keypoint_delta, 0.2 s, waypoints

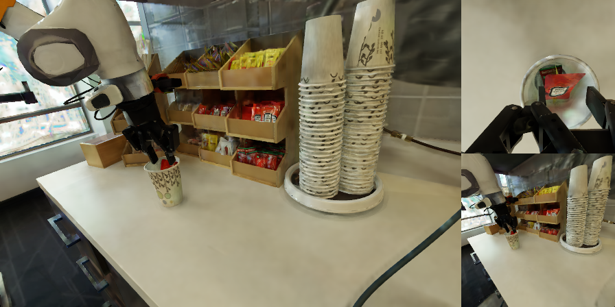R -194 216 511, 7 98 20, 95 0 -32, 49. Camera 342, -4 39 92, 99 11 0

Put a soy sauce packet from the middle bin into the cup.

R494458479495501501503501498
